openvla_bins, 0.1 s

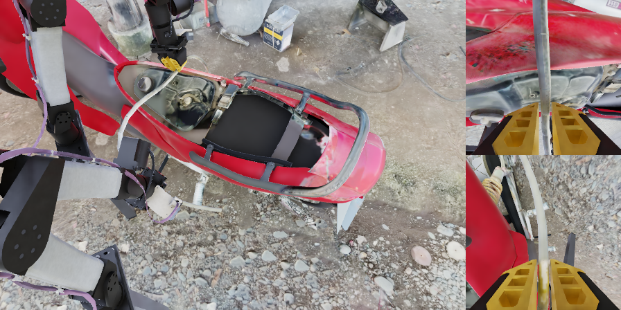R -204 98 794, 13 20 97, -56 82 -9, 11. L -170 -267 887, 16 67 72, 92 16 -36, 11. Camera 1292, 0 -53 -85

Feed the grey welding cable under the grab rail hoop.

135 120 113 125 139 125 0 125 124 127 127 128 123 0
